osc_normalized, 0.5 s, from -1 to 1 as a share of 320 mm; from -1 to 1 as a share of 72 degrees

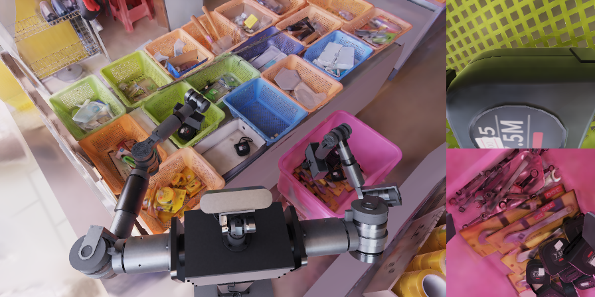R 383 -415 -7, 2 3 -100, 100 2 2, 80. L 666 164 56, 15 14 -98, -51 -84 -20, 79. Camera -150 36 1176, 51 -3 -86, -9 -100 -2

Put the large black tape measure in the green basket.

[0.000, 0.000, 0.000, 0.000, 0.000, 0.000, -1.00, 0.001, 0.001, 0.002, 0.000, -0.002, 0.001, -1.00]
